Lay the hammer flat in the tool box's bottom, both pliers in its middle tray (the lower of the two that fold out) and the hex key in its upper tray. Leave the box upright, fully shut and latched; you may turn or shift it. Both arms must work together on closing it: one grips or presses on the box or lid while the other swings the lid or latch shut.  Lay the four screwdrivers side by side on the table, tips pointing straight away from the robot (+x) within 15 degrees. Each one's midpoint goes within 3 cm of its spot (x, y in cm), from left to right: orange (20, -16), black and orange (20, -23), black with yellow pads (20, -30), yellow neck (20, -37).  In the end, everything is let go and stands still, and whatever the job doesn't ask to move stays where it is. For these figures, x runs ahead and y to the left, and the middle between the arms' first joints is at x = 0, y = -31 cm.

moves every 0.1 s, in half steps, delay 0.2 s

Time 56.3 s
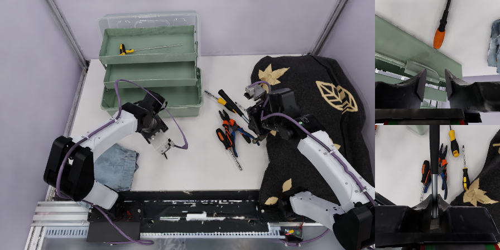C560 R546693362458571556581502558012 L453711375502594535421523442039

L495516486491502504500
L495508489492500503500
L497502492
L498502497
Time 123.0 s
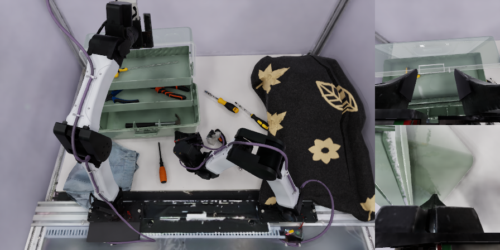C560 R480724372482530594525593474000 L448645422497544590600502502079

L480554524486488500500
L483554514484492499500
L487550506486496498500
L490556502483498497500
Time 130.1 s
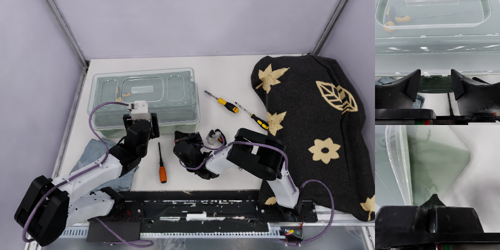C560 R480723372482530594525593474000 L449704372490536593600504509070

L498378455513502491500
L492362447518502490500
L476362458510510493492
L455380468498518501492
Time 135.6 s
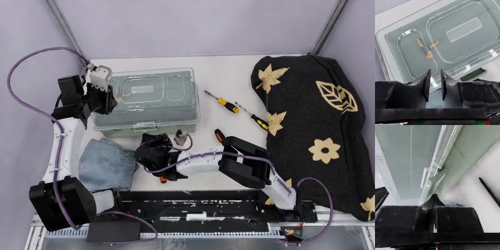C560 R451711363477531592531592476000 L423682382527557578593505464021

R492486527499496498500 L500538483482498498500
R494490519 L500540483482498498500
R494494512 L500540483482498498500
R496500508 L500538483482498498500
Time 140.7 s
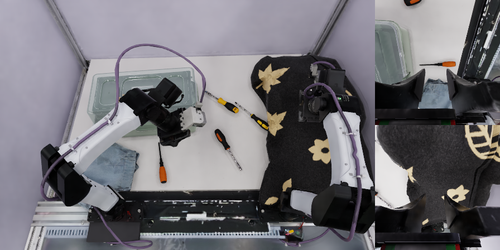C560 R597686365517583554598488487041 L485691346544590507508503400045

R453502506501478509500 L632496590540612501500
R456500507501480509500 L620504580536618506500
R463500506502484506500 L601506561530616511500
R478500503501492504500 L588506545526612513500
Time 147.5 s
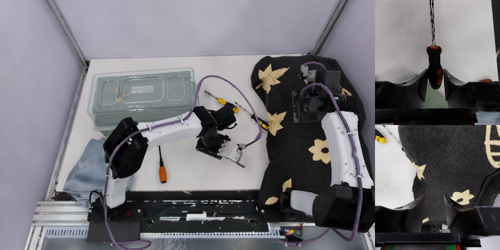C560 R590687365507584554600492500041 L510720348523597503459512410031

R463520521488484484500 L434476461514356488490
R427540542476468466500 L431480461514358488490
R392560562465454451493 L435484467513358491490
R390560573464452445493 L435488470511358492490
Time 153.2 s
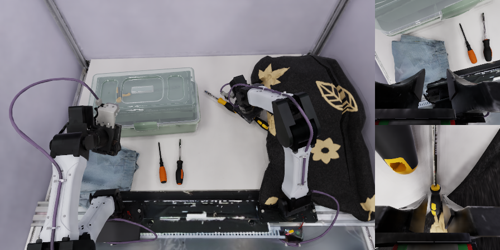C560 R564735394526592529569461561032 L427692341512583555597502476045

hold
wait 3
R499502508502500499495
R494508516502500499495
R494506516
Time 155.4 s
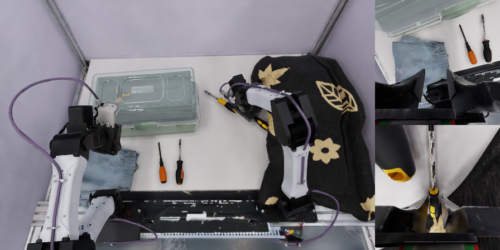C560 R564736396527592530568460561028 L427692342512583555597502476045

R498502501498500501472
R497502500498500501472
R499500498500500503480
R498500497500500503480
R498500497500500503480
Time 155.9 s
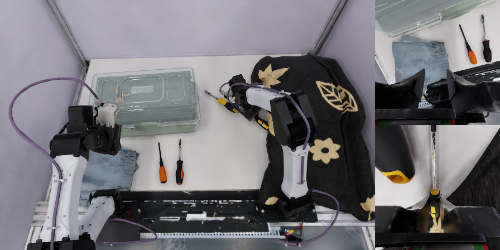C560 R564736396527591530568460561021 L427692342512583555597502476045

R485484503
R471470511500500500490
R460444509
R451420500503500498490
R457402467503502498490
R466390438503506493490
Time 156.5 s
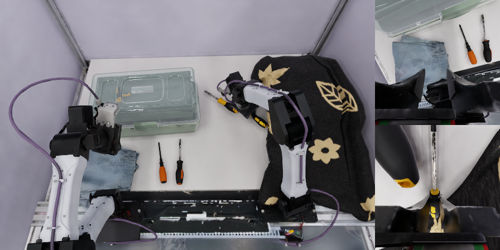C560 R559734399525592531568460561021 L427692342512583555597502476045

R470396401507520495490
R466398379516534498490
R472418349518550497490
R482444322514562492490
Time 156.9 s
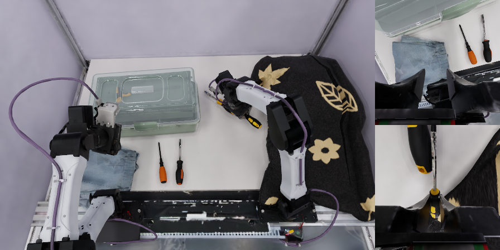C560 R550725391525592530570461560021 L427692342512583555597502476045

R485460319515570494490
R487466326520576493490
R485464332525578497490
R484460338528578498490
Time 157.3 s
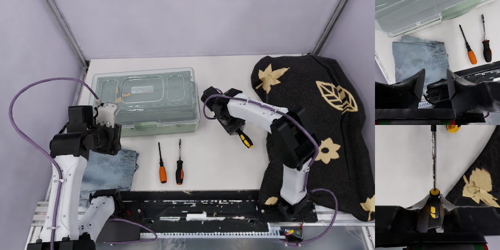C560 R541720367530591529582460541021 L427692342512583555597502476045

R471468354524572496490
R460474370520566493490
R431480409516552491490
R403486441511540492490
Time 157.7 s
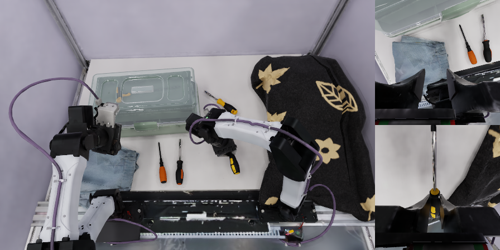C560 R531718343536589527591460512021 L427692342512583555597502476045

R390494469506528491490
R394498482505520489490
R431518492503512490490
R461540500503508493490
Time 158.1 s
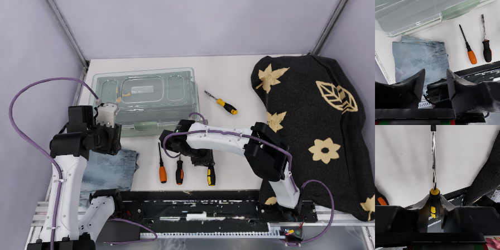C560 R511720336538589526592462495021 L427692342512583555597502476045

R504546499501506492490
R512544506503504493490
R516538506503502493490
R520538503503500493490
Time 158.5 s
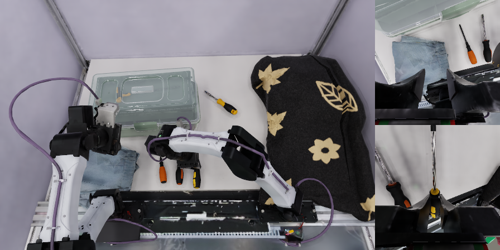C560 R501728336539589525592462491021 L427692342512583555597502476045

R521524502501500492490
R521510502501500492490
R520506503501500492490
R520506503501500492490
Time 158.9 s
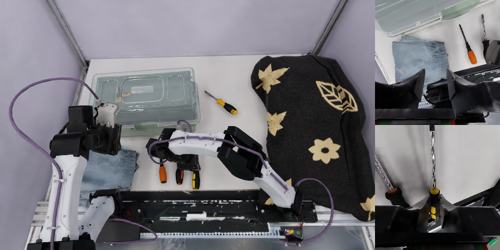C560 R500733336539589525592462491021 L427692342512583555597502476045

R520506503501500492490
R520506503501500492490
R520506503501500492490
R518504502501500494490
R518504502501500494518
R518504502501500494518
R516500501501500494517
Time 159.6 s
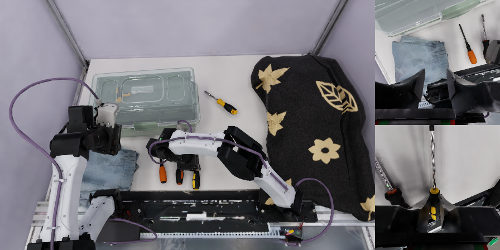C560 R501734336539589525592462491021 L427692342512583555597502476045

R510494503
R508494504
R508496504
R508496504
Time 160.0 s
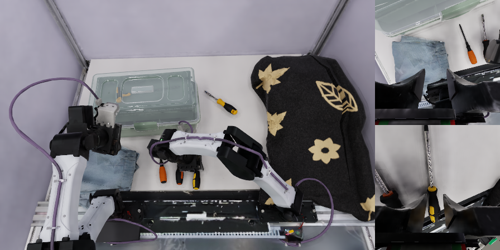C560 R502735336540588525592461491037 L427692342512583555597502476045

R498446501503500500500
R489396498504500502500
R495366496505496504500
R507352495506494505500
R566384503510484503500
R604406515513474505500
R626418533516464513500
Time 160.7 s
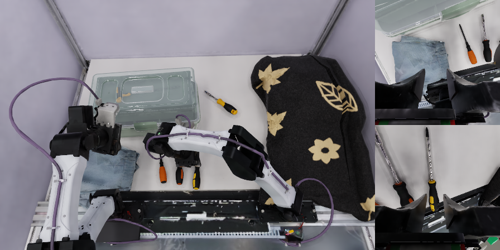C560 R500724337538589526593464490038 L427692342512583555597502476045

R614420554519458523500
R586426584519452531500
R567434599516444533500
R539440632515438531500
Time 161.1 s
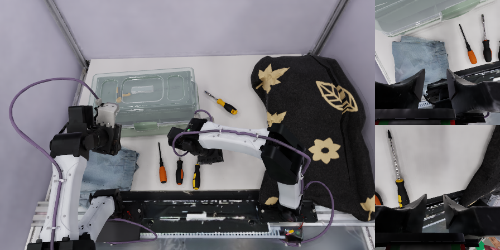C560 R521715338531589532594467500038 L427692342512583555597502476045

R518444654514434530500
R493444674514430530506
R479442681514426530506
R474438685515424531507
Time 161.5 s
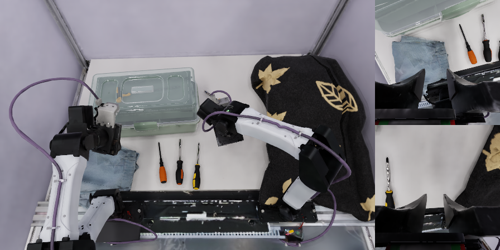C560 R532709357513591539596479517038 L427692342512583555597502476045

R475444684515422531500
R484452672512422528500
R485452667512422528500
R481472640510430525500
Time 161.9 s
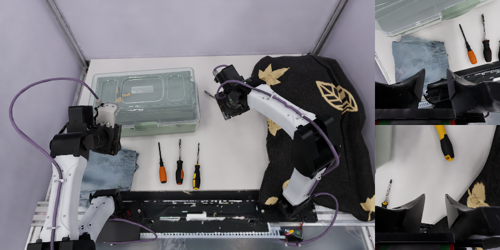C560 R535706383492591540591490540046 L427692342512583555597502476045

R483496608508436521500
R481544545500452514500
R480580507495466511500
R475554496501476509500
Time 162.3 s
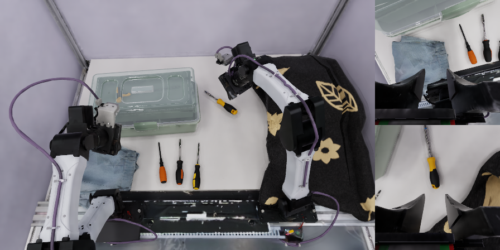C560 R537708406475590537580498560046 L427692342512583555597502476045

R472520502506482508500
R472484520512486511500
R470466524515488511500
R472468520514488512500
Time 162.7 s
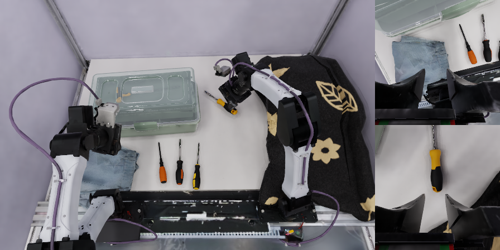C560 R538720403473592528575502566046 L427692342512583555597502476045

R473468517512490511500
R476470514511490509500
R482472513510494508500
R487474509508496504500
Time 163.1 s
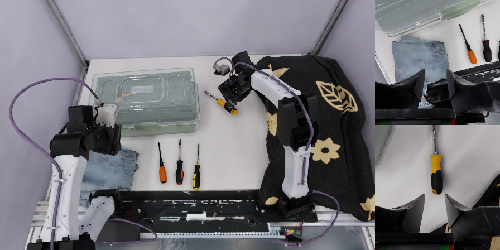C560 R537720404470591529573502568046 L427692342512583555597502476045

R493476507507498503500
R497478507
R500484503
R503488500
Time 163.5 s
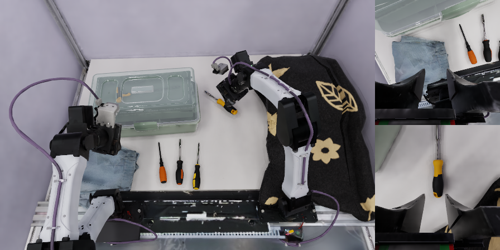C560 R534718406467589531571502570046 L427692342512583555597502476045

R502490499
R502492499
hold
hold
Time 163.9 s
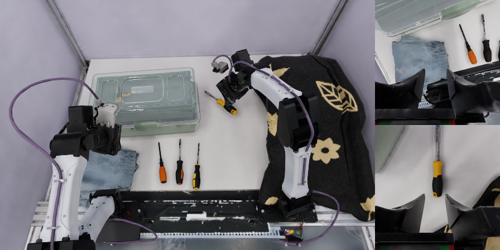C560 R534717406466589532571502570046 L427692342512583555597502476045

R503504498
R503504498
R503504498
R503504498
R503504498
R503504498
R503504498
R502504499
R504532499
R507562500
R509584499497502500500
R510602498
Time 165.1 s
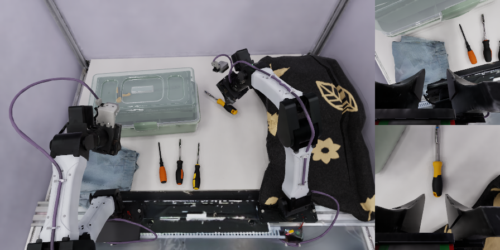C560 R534716406466588532571501570046 L427692342512583555597502476045

R508596504
R504592509
R503590508
R502588503
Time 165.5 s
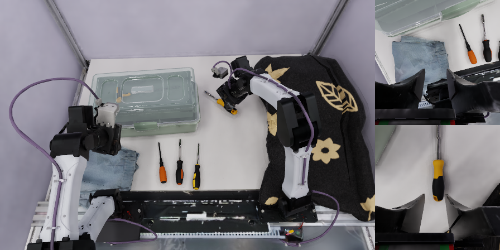C560 R534724405466588532571501570046 L427692342512583555597502476045

R504574502
R504560499
R508550497
R508546494
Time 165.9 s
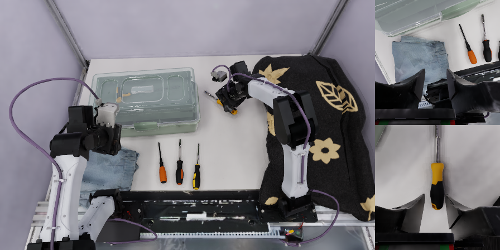C560 R534730407466588533571501570046 L427692342512583555597502476045

R509546491494502499500
R508544490493502497500
R507530493
R503510500
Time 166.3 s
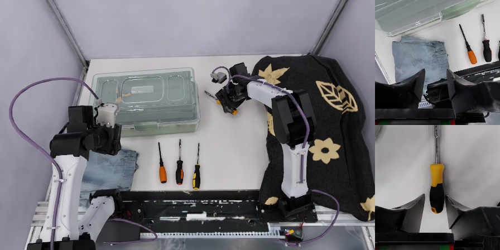C560 R534734406466588533571501570046 L427692342512583555597502476045

hold
hold
hold
hold
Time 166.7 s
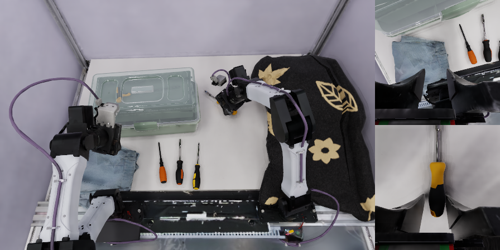C560 R534736406467589532571502570046 L427692342512583555597502476045

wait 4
R502500499500500500460
R502500499500500500460
R500500497500500500467
R500500497500500500468
R500500497500500500468
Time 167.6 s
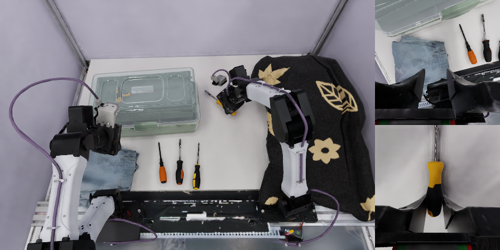C560 R535736406467589532572501570033 L427692342512583555597502476045

R500500497500500500468
R495446511507500503490
R490390524513500505490
R490368514513502505490
R490346507516504506490
R486378446511516505490
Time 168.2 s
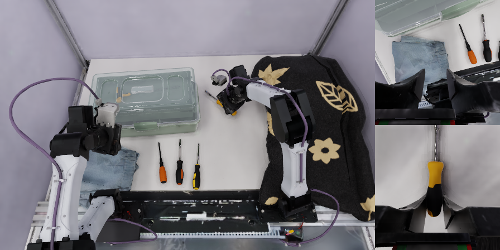C560 R535735406467589531572502570033 L427692342512583555597502476045

R482426388504528502490
R472462349500538503490
R457478342500544503490
R451468368511552505490
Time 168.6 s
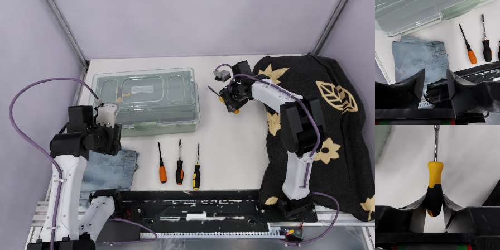C560 R536724396471589534577501564033 L427692342512583555597502476045

R456456389521560505490
R458454392523564506490
R459456390523566508490
R460464384519568509490
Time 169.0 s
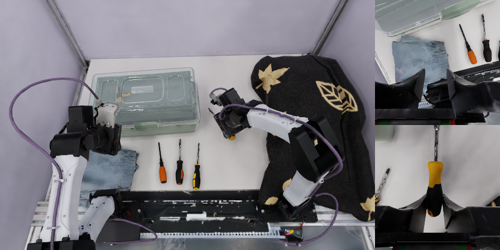C560 R530725368481592535587499549033 L427692342512583555597502476045

R466472375515568507490
R471480376512568506490
R475486381511568505490
R497518416508556501490
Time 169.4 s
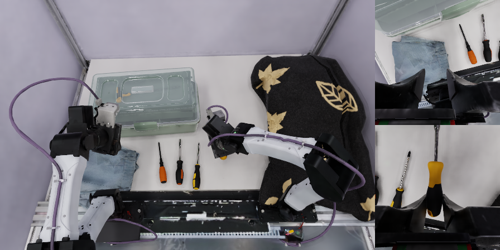C560 R521722347488589544596499528033 L427692342512583555597502476045

R515546452508546497490
R524560488507532495490
R521562502508522494490
R500546507508512501490
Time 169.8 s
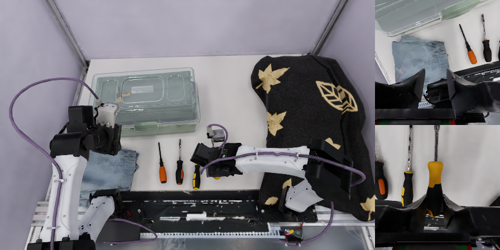C560 R519727331497589545600499508033 L427692342512583555597502476045

R486534512510506508490
R484518512510504508490
R486504512510502503490
R490498510508502501490
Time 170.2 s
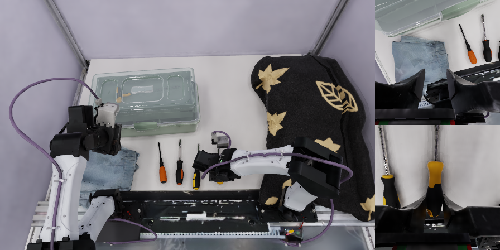C560 R522736330502590545600497501033 L427692342512583555597502476045

R496498508507500500490
R497498507506500498490
R497498507506500498490
R501498504506500498490
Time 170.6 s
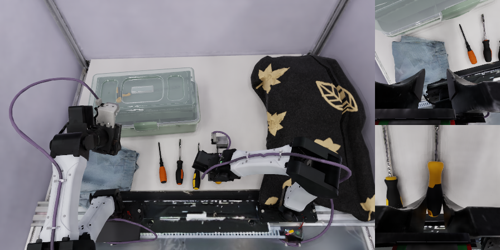C560 R520736331500589545600500500033 L427692342512583555597502476045

R501498504505500497490
R501498504
R502498503
R502498503502502499515
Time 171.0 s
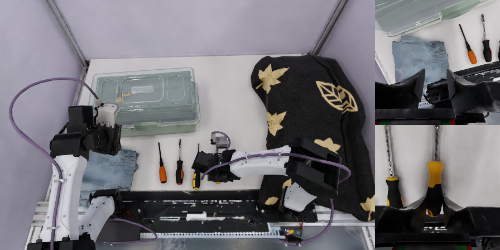C560 R520736331500588547600499501033 L427692342512583555597502476045

R501498502502500499515
R501498502500500500514
hold
hold
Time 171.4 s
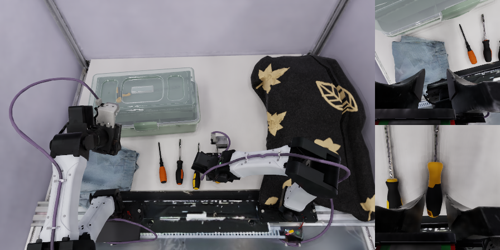C560 R520736332501587549600499500045 L427692342512583555597502476045

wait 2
R478450503500500507500
R459402512503500515500
R462372512504498517500
R479362508503498515500
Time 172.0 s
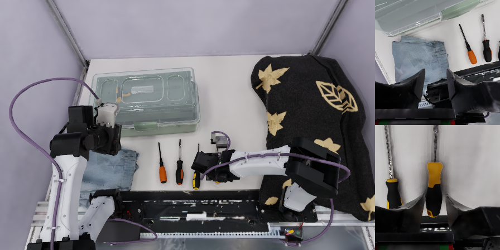C560 R520734332501587549600498500046 L427692342512583555597502476045

R518374497501490502500
R544386493499484491500
R558396496497476482500
R565398498496472481500
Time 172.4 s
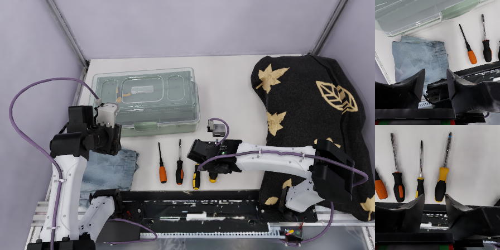C560 R514715335493585553600508501046 L427692342512583555597502476045

R551428496496476483500
R535460490494482487500
R522486487493486490500
R512494489494490495500
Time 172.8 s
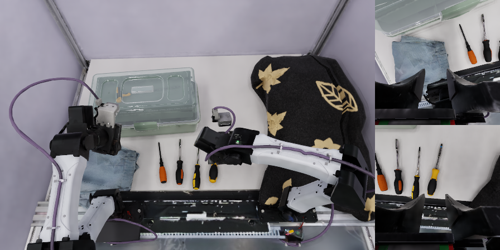C560 R520701336493585553600502510046 L427692342512583555597502476045

R504492492496494498500
R501490494
R500490497
R499492498
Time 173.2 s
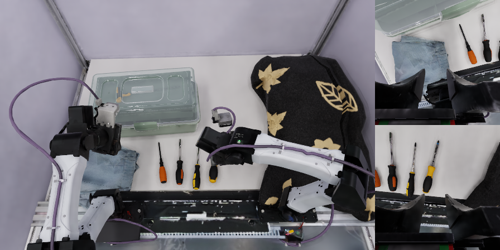C560 R522701335495586551599498513046 L427692342512583555597502476045

R499494498
R499494498
R498496501
R498496501
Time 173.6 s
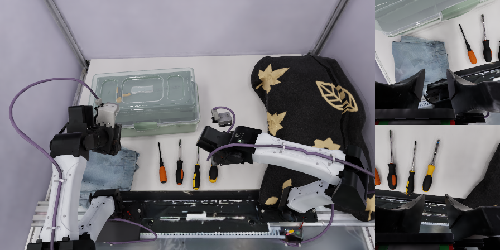C560 R522701335495587550599498514046 L427692342512583555597502476045

hold
hold
hold
hold
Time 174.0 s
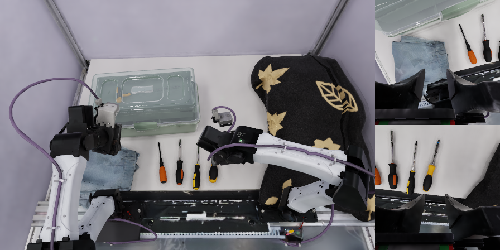C560 R522700335494586550599498514046 L427692342512583555597502476045

hold
hold
hold
hold
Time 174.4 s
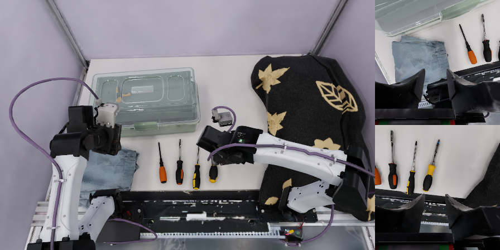C560 R522700335494586550599498514046 L427692342512583555597502476045

hold
hold
hold
hold
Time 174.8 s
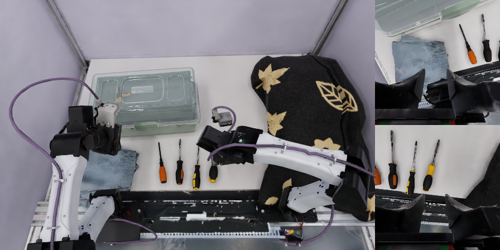C560 R522700335494586550599498514046 L427692342512583555597502476045

hold
